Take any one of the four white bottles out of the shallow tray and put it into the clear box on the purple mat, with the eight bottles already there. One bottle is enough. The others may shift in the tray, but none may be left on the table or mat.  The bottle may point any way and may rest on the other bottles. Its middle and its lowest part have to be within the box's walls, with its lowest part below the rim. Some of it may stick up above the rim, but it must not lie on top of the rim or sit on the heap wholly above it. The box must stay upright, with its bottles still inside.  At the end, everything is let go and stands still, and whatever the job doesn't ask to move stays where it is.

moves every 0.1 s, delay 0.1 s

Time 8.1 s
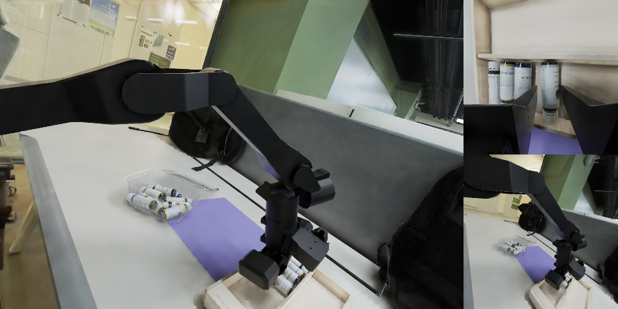C514 R553579344535593505439527426031

R502504500
R502505500
R502504501
R501503500
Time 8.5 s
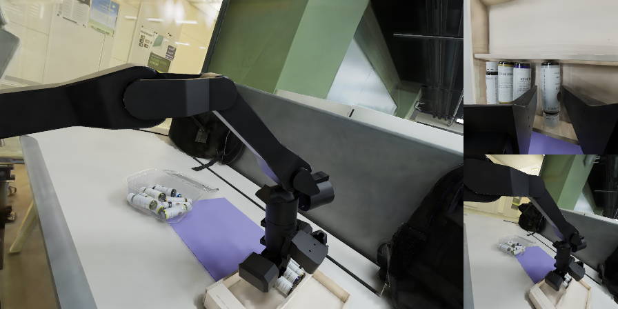C514 R553580345535593505439527426031

R500502500
R499503499
R500502500
R500502500
hold
R500502499
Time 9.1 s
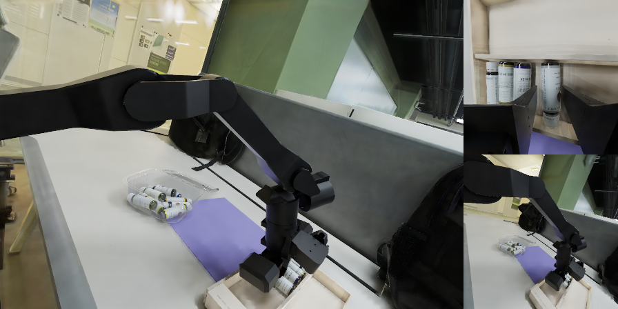C514 R554580345535593505439527426031

hold
R500502500500500500469
R500501500500500500469
R499502500500500500481
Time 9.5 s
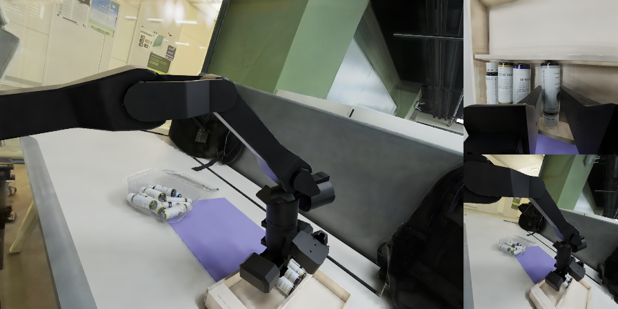C514 R554580345536593505439528426019

R499502499500500500482
R499502500500500501482
R499502499500500501482
hold
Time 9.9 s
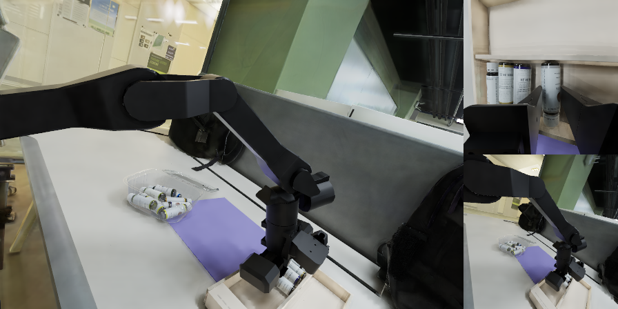C514 R554580345536593505439528426018

hold
hold
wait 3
R496479496
R493459492
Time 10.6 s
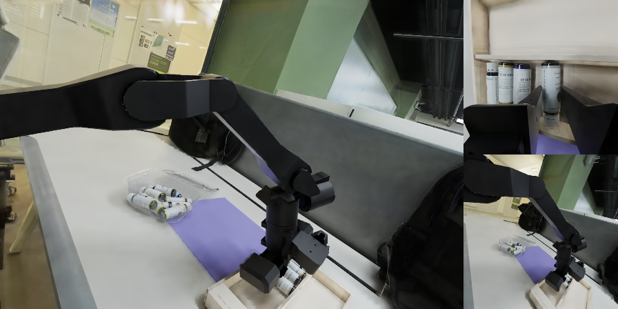C514 R553580344535593505439527426018

R487446495
R484440499
R488464501
R497486501
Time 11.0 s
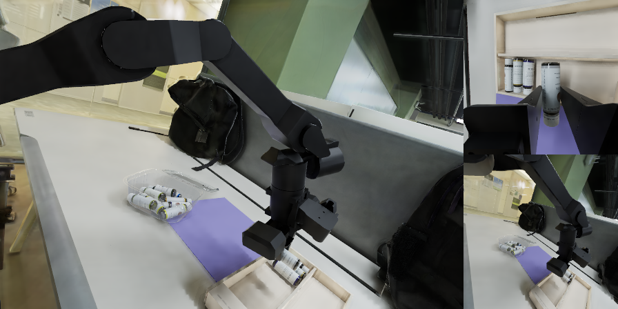C514 R549564342534594505439526425018

R502497500
R502497500
R501496502
R501494502
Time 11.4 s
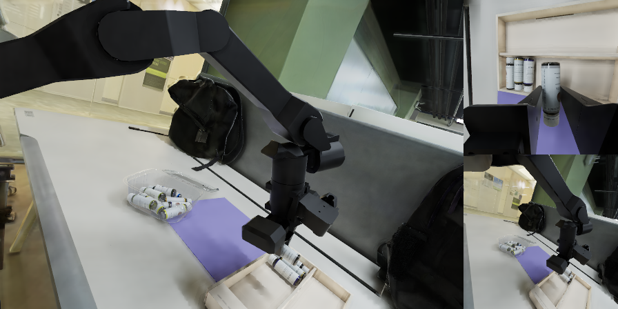C514 R547561342534594505439526425018

R501495501
R502498500
hold
hold
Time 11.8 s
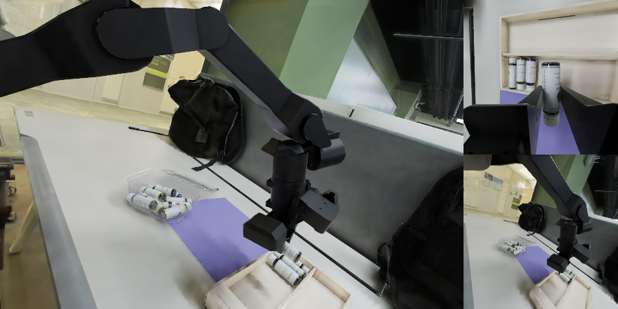C514 R548560343535594505439527425018

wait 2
R494501507499496500490
R481502526498486500490
R461504548496473501490
R442503565494461501490
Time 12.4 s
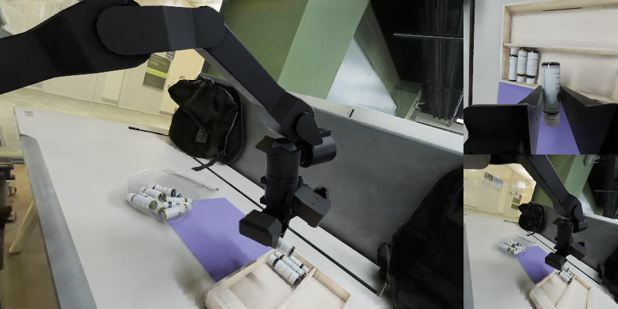C514 R543561349534594507448525418018

R427505571494454501490
R417505568494450500490
R414505558495451499490
R420505546496457499490
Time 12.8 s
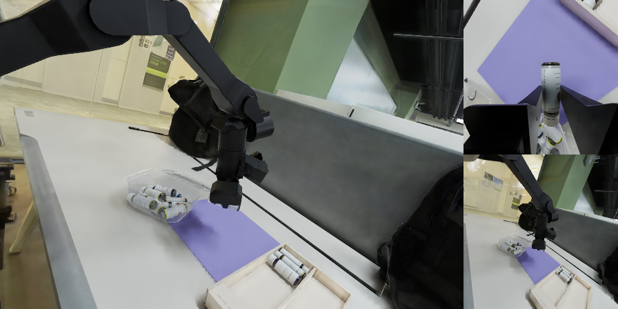C514 R514562376524595519508518402018

R435504533497465499490
R459502518498478500490
R484501506499491500490
R498500500
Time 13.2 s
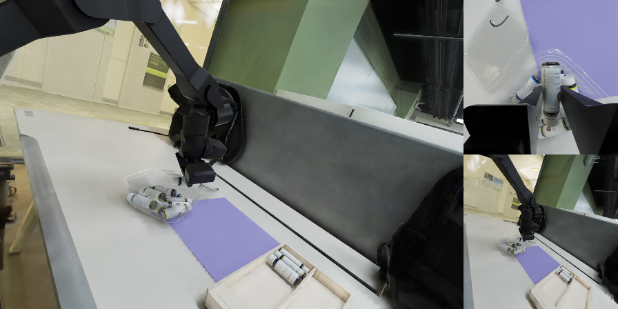C514 R492563388515596524548514414018

hold
hold
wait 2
R500506500
R500512501501501500490
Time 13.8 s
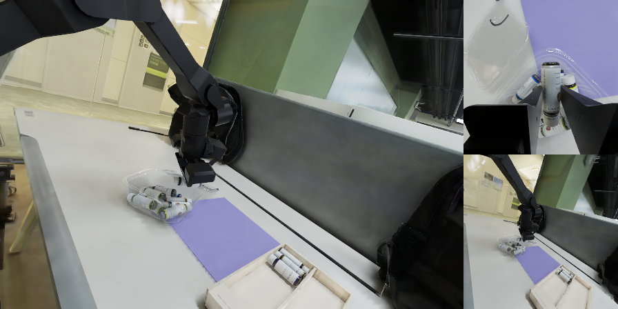C514 R492564388515596524548514413018

R501515501
R501516500
R501516500500501500490
R501515500
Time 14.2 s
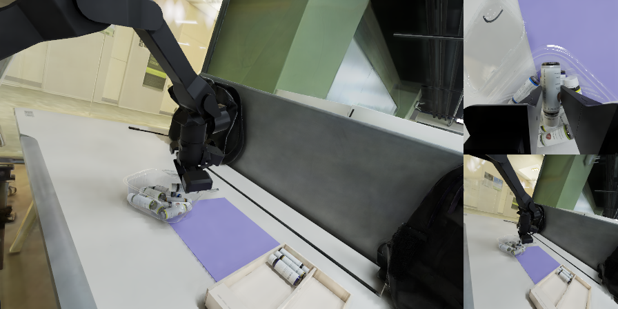C514 R492569388516596525547515413018

R501511500
R501508500
R500509500
R500507500499500500515
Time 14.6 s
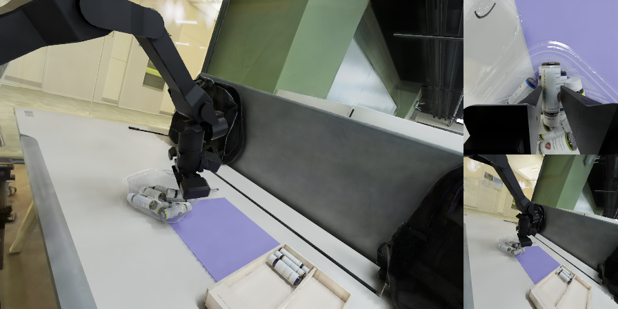C514 R492573388516595525547515413018

R500503500499501500515
R501500500500501500515
hold
hold
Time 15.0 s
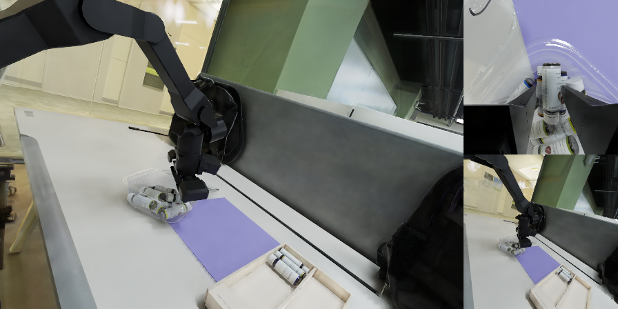C514 R492575388516596524546515412033

hold
hold
R497478496
R495457492
R492444488500500500527
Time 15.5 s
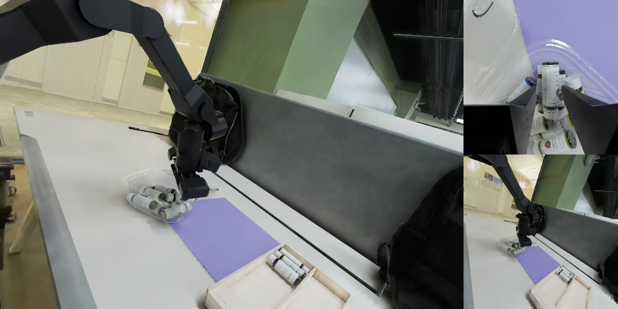C514 R492570387516596524546514412033

R491443486501500500527
R494467490500500500515
R498490497
hold
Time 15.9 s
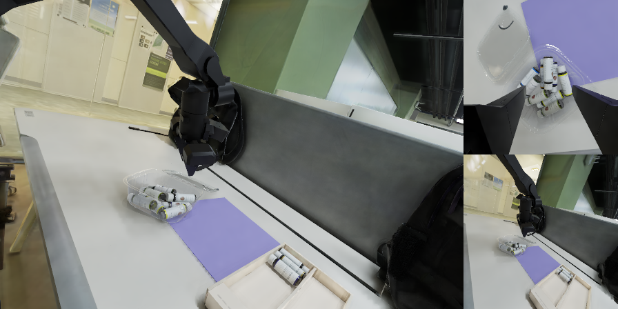C514 R489552383516596525546515412061

hold
hold
hold
hold
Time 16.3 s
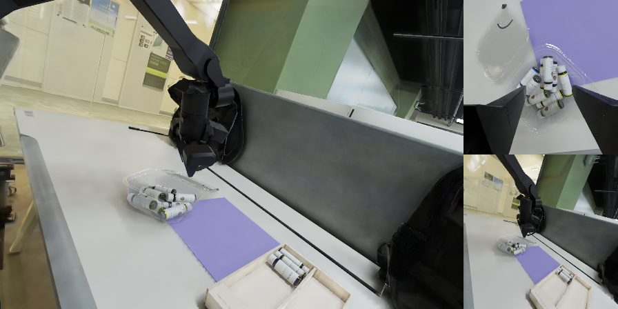C514 R489552383516596524546515412061

hold
hold
hold
hold
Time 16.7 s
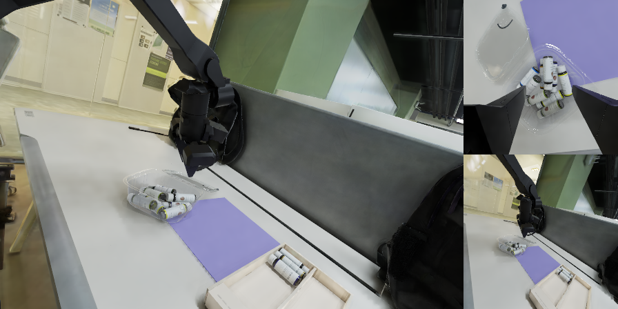C514 R489552383516596524546515412061

hold
hold
hold
hold
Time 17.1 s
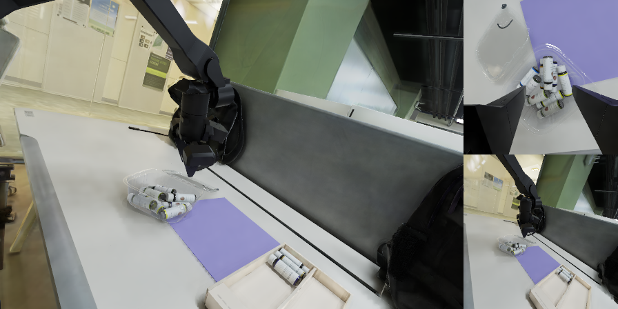C514 R489552383516596524546515412061

done
